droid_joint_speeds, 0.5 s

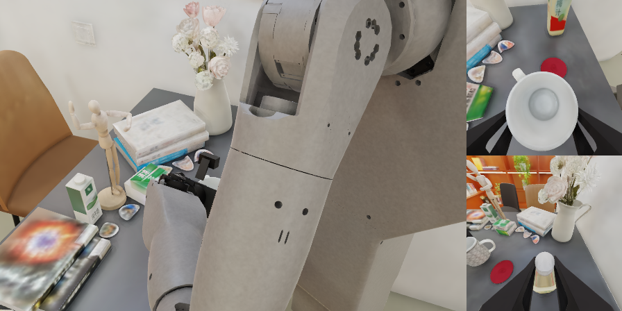R joints 36 -41 10 122 -27 -8 -3, 393 -207 207, 84 40 -38, 43 -90 0, 30. L joints -15 37 -26 -109 -5 23 43, 347 94 92, 21 -66 -72, -95 -30 0, 77. Camera -267 593 906, 55 -52 -65, -68 -73 0

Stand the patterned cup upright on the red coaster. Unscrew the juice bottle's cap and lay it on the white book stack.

[0.00, 0.00, 0.00, 0.00, 0.00, 0.00, 0.00, 1.00, 0.00, -0.01, -0.01, 0.00, 0.00, 0.01, -0.01, 0.60]
